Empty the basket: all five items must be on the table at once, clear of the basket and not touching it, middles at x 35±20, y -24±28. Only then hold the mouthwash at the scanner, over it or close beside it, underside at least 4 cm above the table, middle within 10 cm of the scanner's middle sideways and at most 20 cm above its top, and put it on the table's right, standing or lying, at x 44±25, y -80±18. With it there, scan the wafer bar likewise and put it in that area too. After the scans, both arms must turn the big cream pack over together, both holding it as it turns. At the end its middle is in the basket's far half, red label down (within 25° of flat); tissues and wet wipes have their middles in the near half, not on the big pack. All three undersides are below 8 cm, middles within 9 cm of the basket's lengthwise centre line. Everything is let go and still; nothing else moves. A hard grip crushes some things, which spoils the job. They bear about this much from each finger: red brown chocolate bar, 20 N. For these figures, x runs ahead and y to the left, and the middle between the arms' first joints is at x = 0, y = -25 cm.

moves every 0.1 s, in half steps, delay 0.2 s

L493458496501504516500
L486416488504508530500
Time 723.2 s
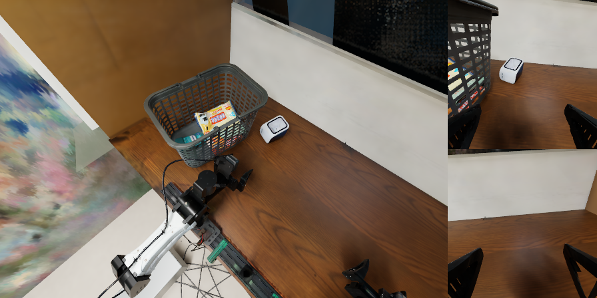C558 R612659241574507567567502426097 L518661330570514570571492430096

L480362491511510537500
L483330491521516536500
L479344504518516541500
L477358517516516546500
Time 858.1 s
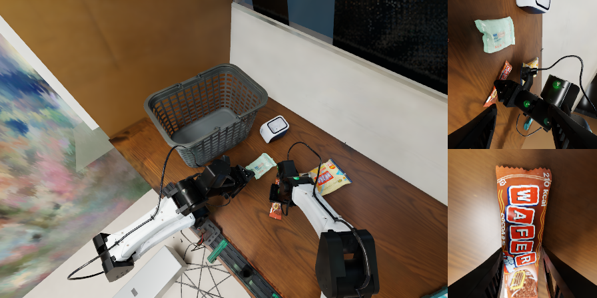C558 R559704309504599516597500477043 L523661314577550538545414523059

R501504496497502500508
R500504497
R500504497
R500504497
R500486503
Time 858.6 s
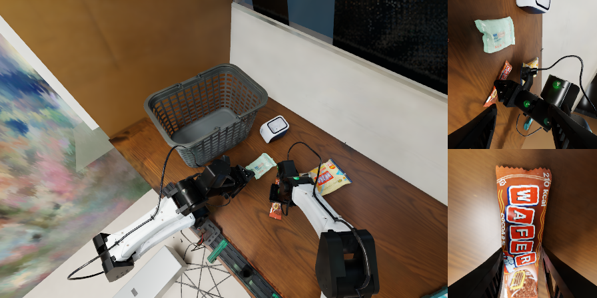C558 R559704309504599516597500477042 L523661314577550538545414523059

R500468511
R500428517
R498388527508500500500
R497394540518500502500
R496414548524500502500
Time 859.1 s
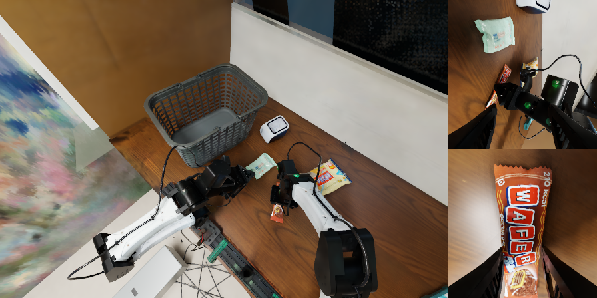C558 R560701304504600504597497477042 L523661314577550538545414523059

R497430537521500502500
R497432537521500502500
R495434538521500502500
R497434537521500502500
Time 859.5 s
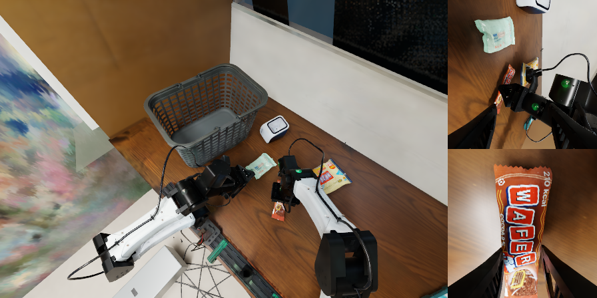C558 R560698306504600506597497477042 L523661314577550538545414523059

R495442530520500500500
R495454518516500502500
R498470513510500502500
R498488507
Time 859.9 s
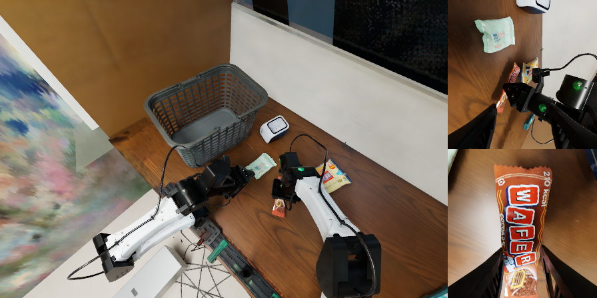C558 R559692309504599512597499476042 L523661314577550538545414523059

hold
R499504501
R499504499
R499504499
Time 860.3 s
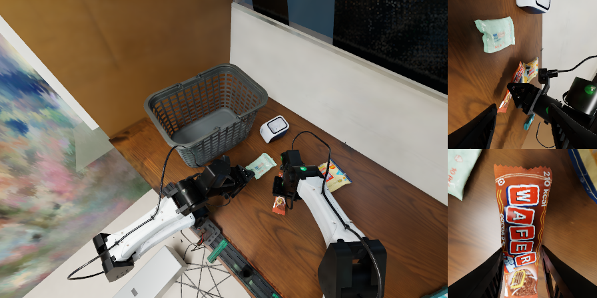C558 R559690310504599515597500476042 L523661314577550538545414523059

R499504499
R499504499
R500504497
R500504497
R500504497
R500504497
R501494527511496497500
R502484557523494498500
R502484554521492496500
R506478561523490495500
R507476574527488493500
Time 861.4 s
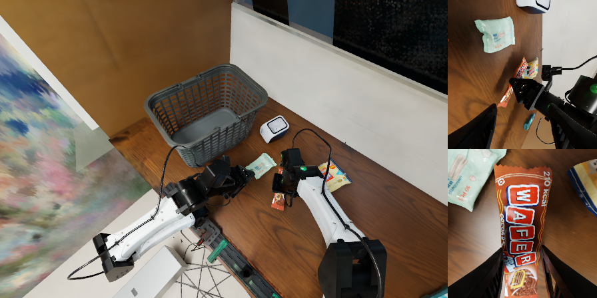C558 R559688317503597525597503477042 L523661314577550538545414523059

R509478575527488493500
R511486575526490492500
R511494575524490491500
R510500577521490490500
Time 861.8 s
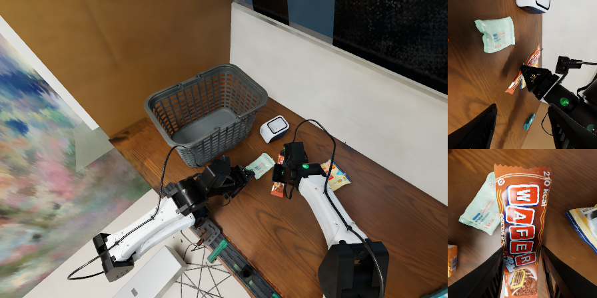C558 R559680329502590543598506482042 L523661314577550538545414523059

R511508578520490489500
R511510581521490488500
R511510578521490488500
R513510579521490488500
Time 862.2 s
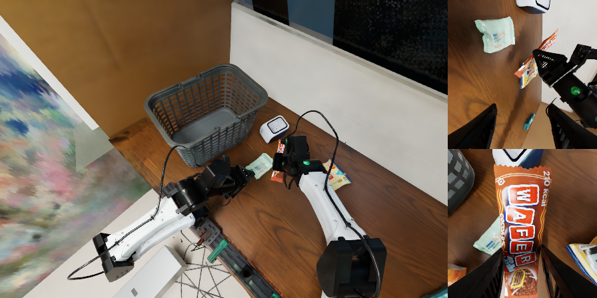C558 R559675343502580560599507487042 L523661314577550538545414523059

R513508582523490489500
R513510579521490490500
R511512578521490490500
R509514575521490490500
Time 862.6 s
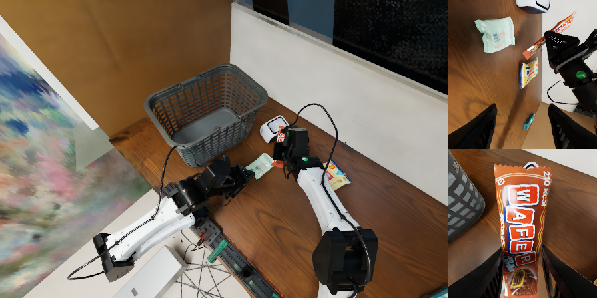C558 R561670357502568574599506492042 L523661314577550538545414523059

R505518568519490490500
R502526548510490493500
R501530541507492493500
R501526538509492494500
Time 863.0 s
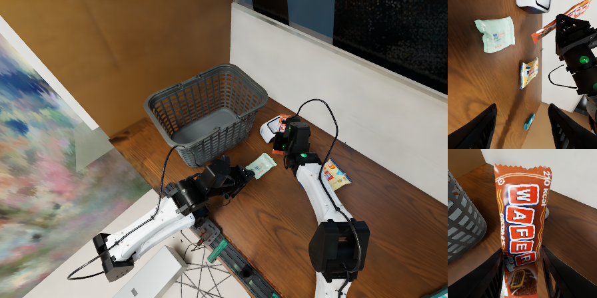C558 R562666367502556583600504495042 L523661314577550538545414523059

R501526538509492494500
R501530533506494494500
R502534528504494496500
R501536527503494494500
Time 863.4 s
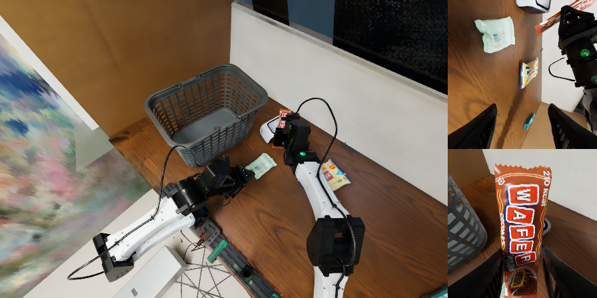C558 R563664372501549587600503498042 L523661314577550538545414523059

R501536524503494494500
R502534525503496494500
R501534524501496496500
R501536518
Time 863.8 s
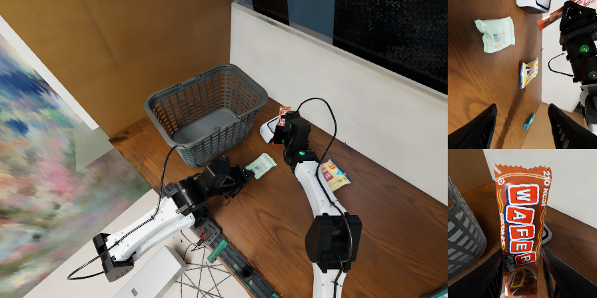C558 R563663375500544590600502499042 L523661314577550538545414523059

R500540514
R501540510496496496500
R501540510496496496500
R501540510496498496500
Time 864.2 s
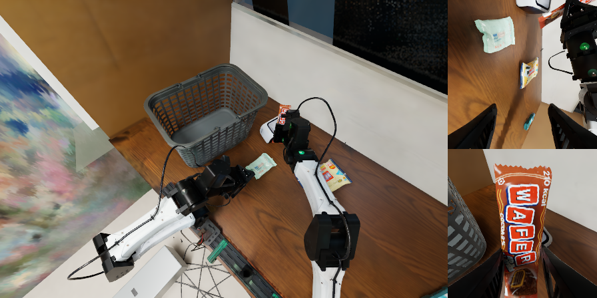C558 R563662377500543590600502500042 L523661314577550538545414523059

R501542510
R500538506
R500526503
R500504503
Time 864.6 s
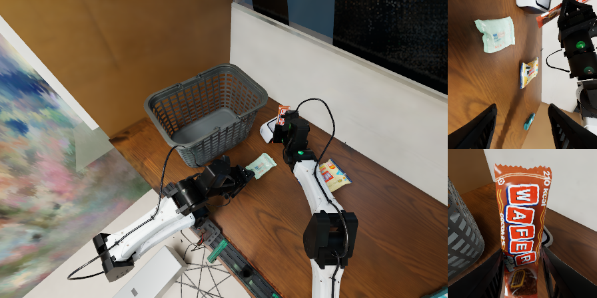C558 R563667378500545589600501500042 L523661314577550538545414523059

R500492503
R501492501
hold
hold
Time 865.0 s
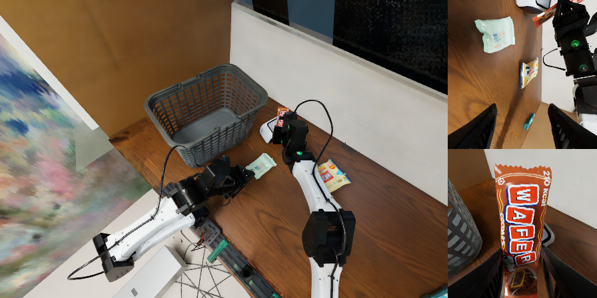C558 R563667378500544590600500501042 L523661314577550538545414523059

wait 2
R524502479493504504500
R547502460486508505500
R562502446481510507500
R566476436483514508500
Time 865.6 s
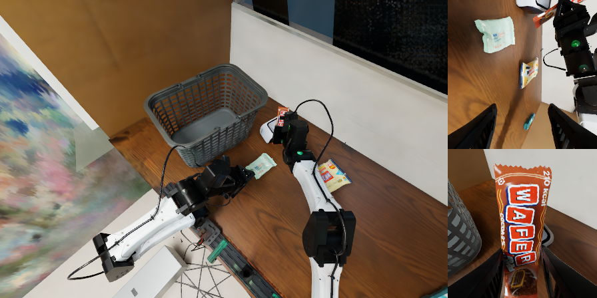C558 R565671376500548588600500500042 L523661314577550538545414523059

R561438433490514510500
R553420432494514511500
R535422450500510508500
R535440447497510511500
